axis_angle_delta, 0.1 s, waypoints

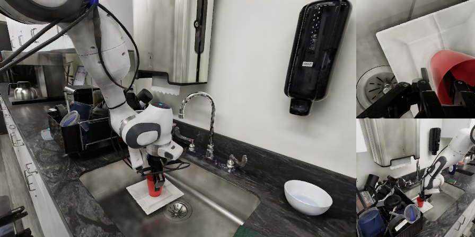R 606 42 -73, 5 12 -99, 42 90 13, 26. Camera 206 -458 399, 69 67 -28, 71 -71 4

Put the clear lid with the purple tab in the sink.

position: 0.3 -0.1 0.9; rotation: -0.70 -0.71 0.11 0.9; gripper: 2.6
